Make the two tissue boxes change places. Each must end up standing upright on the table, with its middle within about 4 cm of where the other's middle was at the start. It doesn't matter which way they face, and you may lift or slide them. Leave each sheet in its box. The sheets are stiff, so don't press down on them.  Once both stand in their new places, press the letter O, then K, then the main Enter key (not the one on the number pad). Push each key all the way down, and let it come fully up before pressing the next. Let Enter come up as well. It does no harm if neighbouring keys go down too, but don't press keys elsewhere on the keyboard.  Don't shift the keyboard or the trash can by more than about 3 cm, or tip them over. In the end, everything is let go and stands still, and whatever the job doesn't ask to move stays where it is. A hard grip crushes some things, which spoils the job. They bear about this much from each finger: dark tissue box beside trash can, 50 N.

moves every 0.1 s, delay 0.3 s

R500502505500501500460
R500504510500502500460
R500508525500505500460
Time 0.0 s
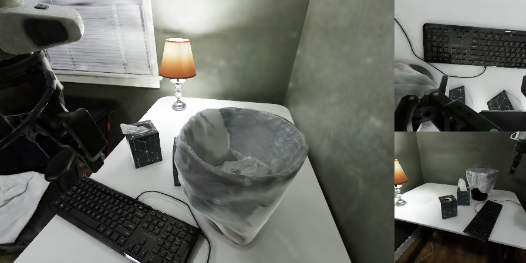C531 R451552313508598516408501539088e365461218

R500512540501509500463
R499519559501513500472
R500524572500515500482
R502527582500517500491
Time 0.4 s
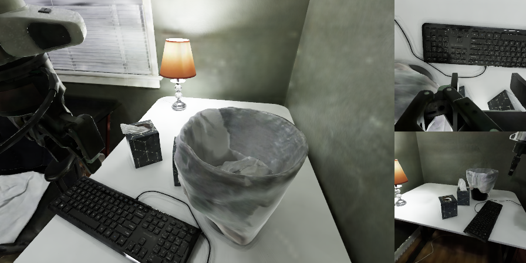C531 R451554315508598516409501540063e366460220

R503530587500518501500
R505531589500519501500
R505532590500519501500
R506532591500520501500
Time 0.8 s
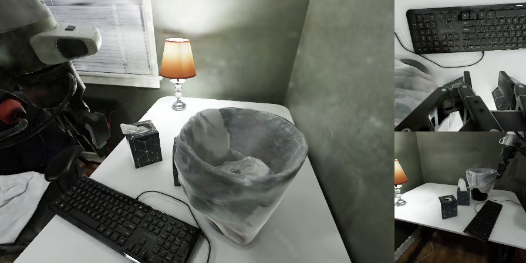C531 R449559334512598516415501553040e374454233

R505532591501520501500
R506532591501519501500
R508532590501519500500
R509532589500518499500
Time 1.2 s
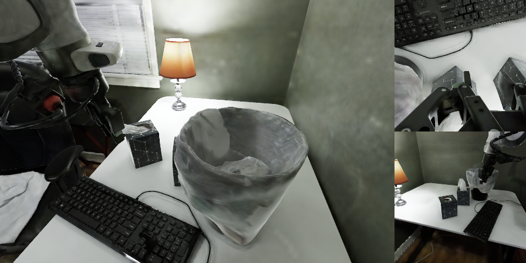C531 R448569360514598514428500569040e386452260

R509532589500518498500
R509530580500516498500
R508527570500514498500
R509520551499511499500
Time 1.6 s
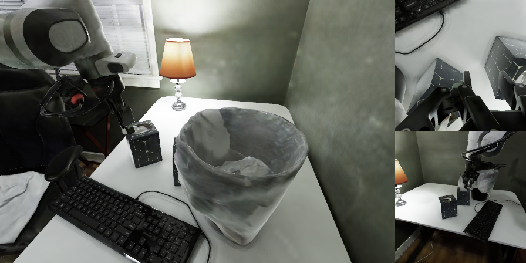C531 R448578384515598512441499581040e396457281

R510513536499508499500
R510505521498505498500
R509500511498504498500
R506497505498503498500
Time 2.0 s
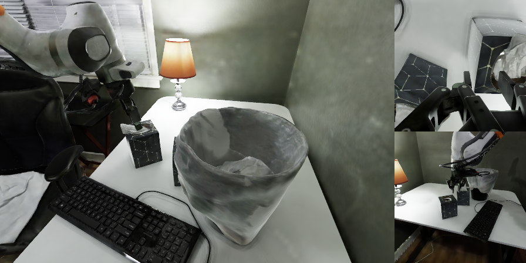C531 R448586401516598511450498587040e401465295

R505496502499502498500
R504496500
R504496500
R503497499
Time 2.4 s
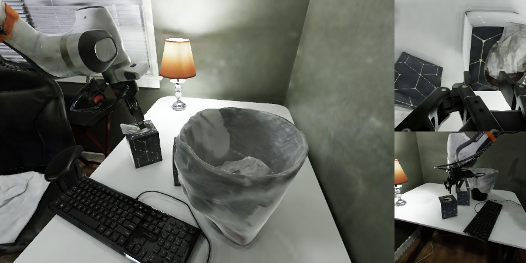C531 R450587404516598511452498588040e402467299

R502498500
hold
hold
hold
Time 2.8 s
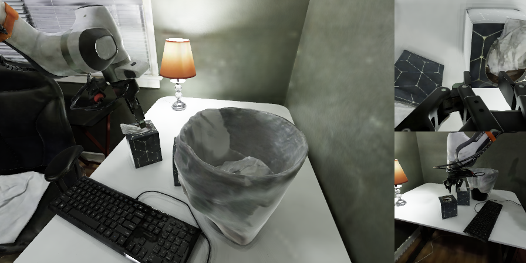C531 R450586404518598510453500588040e402467299

hold
R503504501
R506507502500501500500
R509515503
R511522505500502500500
R508526506
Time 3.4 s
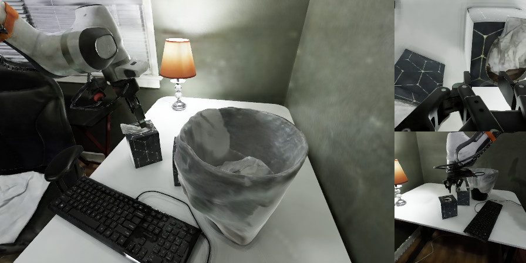C531 R451586404518598509454500589040e402468300

R505527507
R503524507
R502520507
R502516507
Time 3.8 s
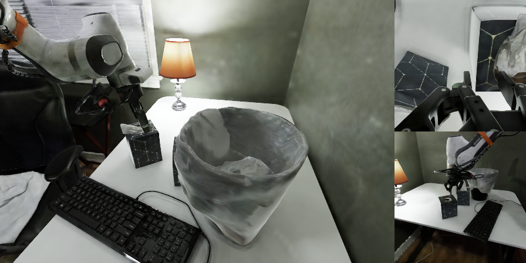C531 R453592403518598507455502589040e403470302

R502513507
R501509506
R501505506
R501502506
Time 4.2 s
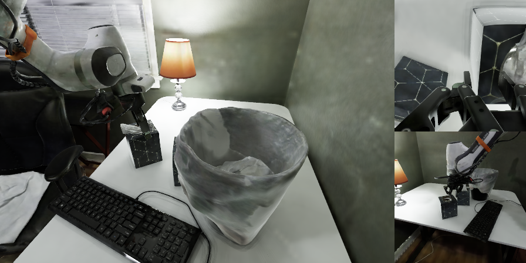C531 R453598404518598507455502589040e404473305

R501500505
R501500505503500499460
R501501505503500500460
R501501503502500500462
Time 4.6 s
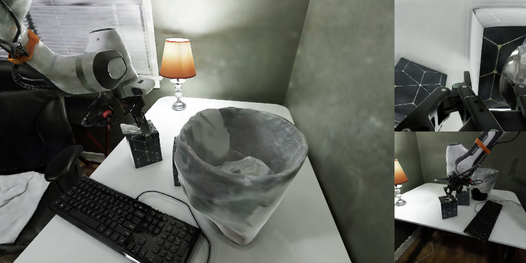C531 R453599404518598507455502589040e405473306

R500502501501500500472
R500498500501500500480
R500494499501500500481
R499485498500500500480
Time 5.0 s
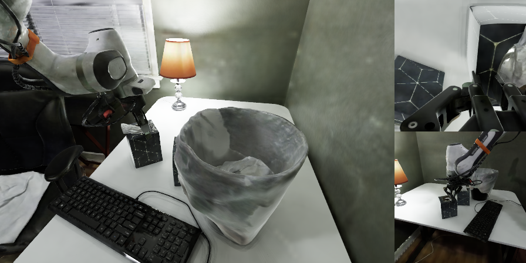C531 R454599405519598509455501589019e405473306

R498476496
R498472496
R497470495
R496476493
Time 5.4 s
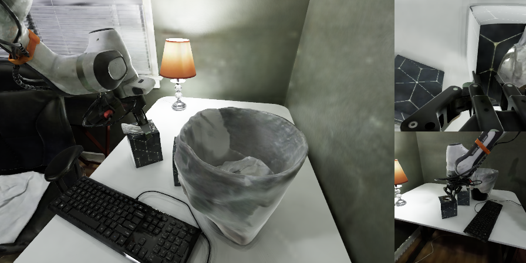C531 R454598406519598509455500589019e405473305

R495482492
R495488491
R495491491
R495492492
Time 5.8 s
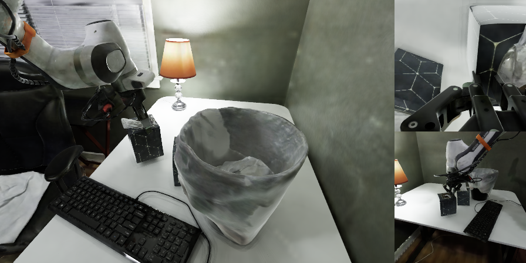C531 R455593407520597511456499590019e404471304

R495494494
R496496496
R497499498
R498501500
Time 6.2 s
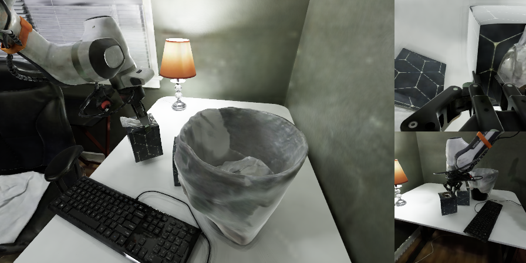C531 R454591405520598509456501590019e403470303

R498502501
R499501502
R500501502
R501501502
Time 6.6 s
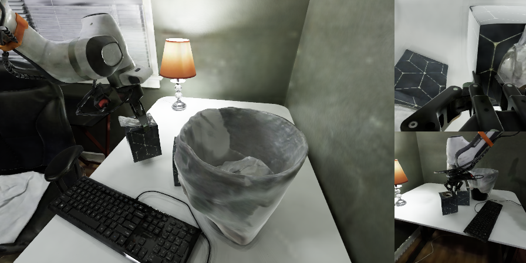C531 R453591404519598508456501590019e403469302

R501501502
R501501502
R501500502
R502500502
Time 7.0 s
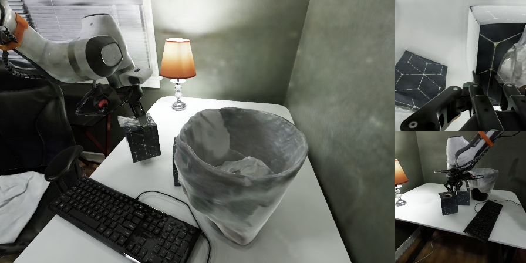C531 R453590404519598509455501589019e403470302

R502500502
R502500502
R502500502
R502500502
R501500502
R501501502
R500501502
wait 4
R505502504500502500490
R510501506501505500490
R524501514500512500490
R536501520500519500490
R555502525499528500490
R569503529499534499490
R576505525499536499490
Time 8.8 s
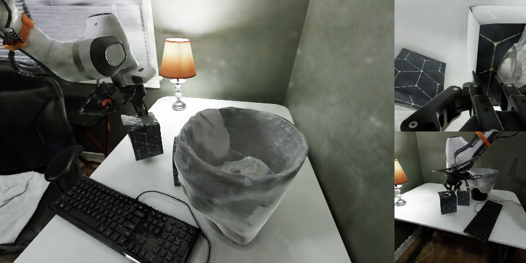C531 R458590407519598509461499592019e405473305

R578506522499536499490
R564510518499530499490
R550513516499524498490
R529518514499515498490
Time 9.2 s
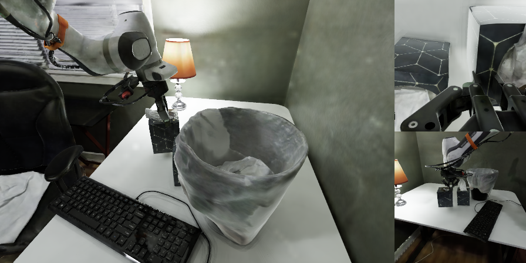C531 R478590412519598502493499600019e411483312

R514522512499510498490
R505519508498506498490
R502515504498505498490
R501507502498504498490
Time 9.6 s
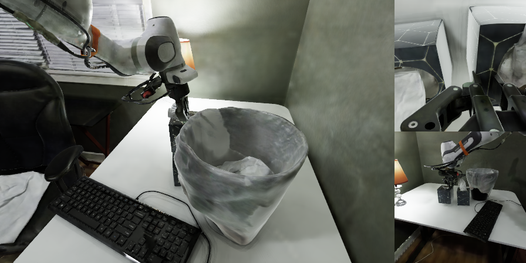C531 R490595415519598499509499600019e416494318

R501502501499504498490
R500502498499504498514
R499502497499504498509
R499502497499504498509
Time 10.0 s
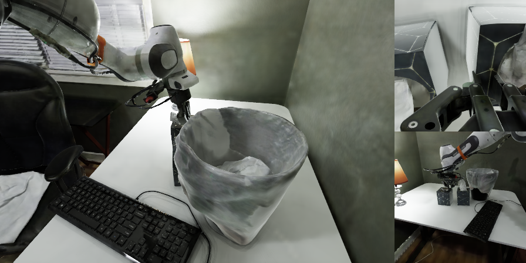C531 R490599416519598499510499599019e417498320

R499502497499503498500
R499501497499503498500
R499501497499503498500
R499501497498503498500
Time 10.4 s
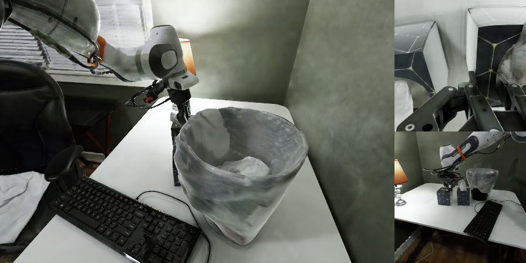C531 R490599417519598499511499599028e417498320

R499501498
R499501498
R499500497
R500499497
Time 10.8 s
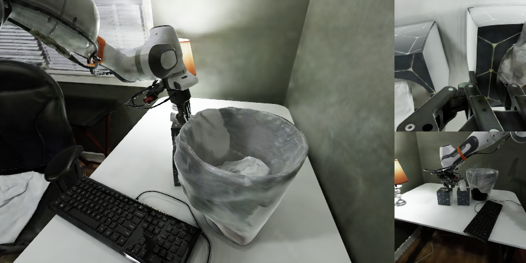C531 R490599416520598498513499599028e416498320

R501499497
R500499498
R500499498
hold
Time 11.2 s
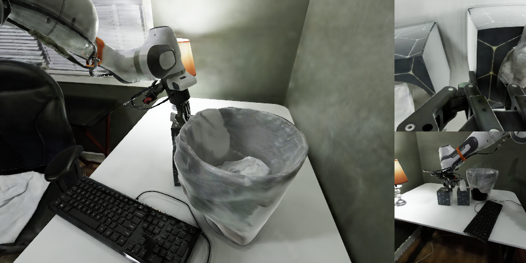C531 R490600416521598497514500599028e416499320

hold
hold
hold
hold
hold
R501498500
R501498500
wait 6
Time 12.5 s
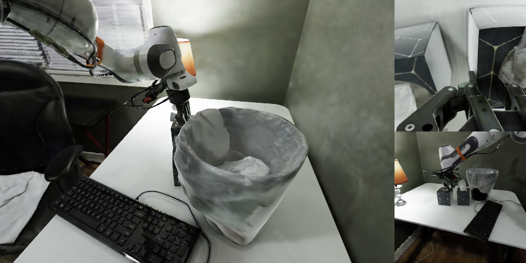C531 R490599416521598497514501599028e416498320

hold
R499496500
R499491500
R498483499
R496476498
R494464496
R492456494500499500500
R490454488500497498500
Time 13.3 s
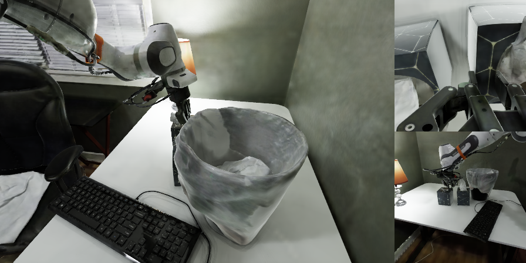C531 R490596416521598496514501599028e415496319

R488456482500496497500
R484467463499494493500
R482476446498493489500
R482488429499491485500
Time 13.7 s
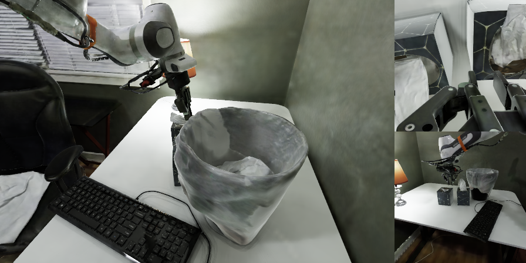C531 R490582415523597497514499599028e413489316

R479497418500491484500
R480511414501491485500
R481524412502492486500
R487533429503493490500
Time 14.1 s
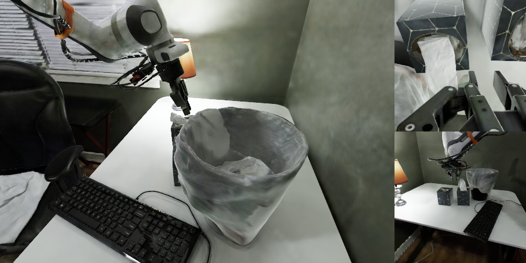C531 R491574401539592496505502600028e407476307

R492537448504494494500
R494530470504496498500
R498521486504498499500
R497510498504499499500
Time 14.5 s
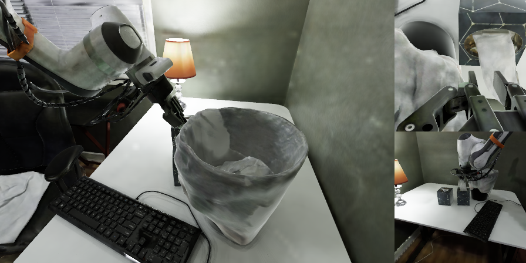C531 R490581378552585497498504600028e401466297

R497504504504499499500
R497502506504499499500
R497502506504499500500
R498502505504500500500
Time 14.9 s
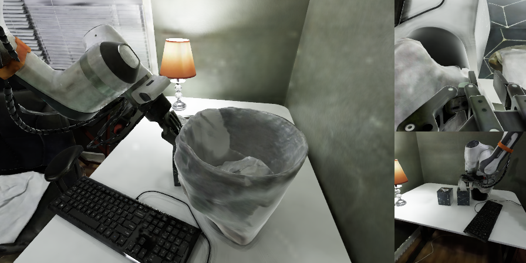C531 R490586373553585499497504600028e401465295

R498502505504500500500
R499502504
R499502503
R500502502
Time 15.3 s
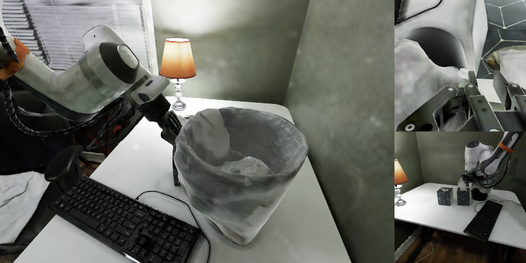C531 R490586374553585500496502600028e401465296

R501502501
hold
hold
hold
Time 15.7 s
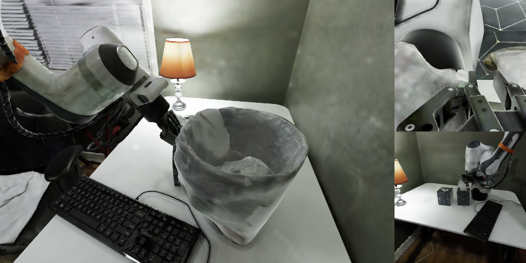C531 R490587374553585502496500600028e401465296

hold
hold
hold
hold
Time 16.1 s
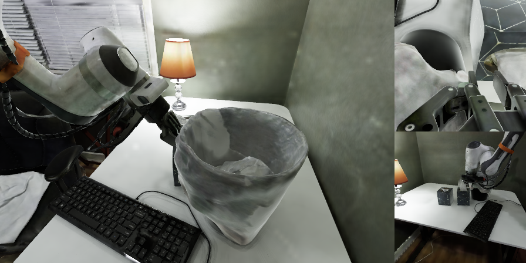C531 R490587374553585502496500600028e401465296

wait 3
R503502501
R506505501
R509508501
R512511501
R512514501
R512516501
R510516501
R507515501
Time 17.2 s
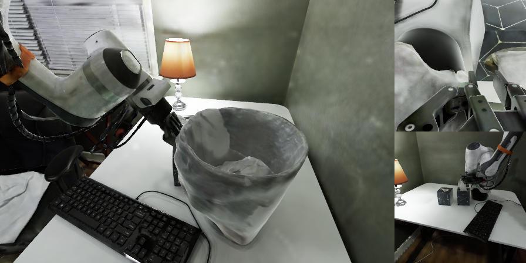C531 R492589374553584502496500600028e402466298

R505514501
R504513501
R504513501
R504513501
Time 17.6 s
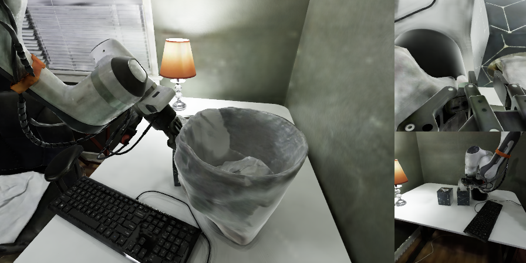C531 R494594374553584502496501600028e403469301

R504512501
R504511500
R504508500
R504504500
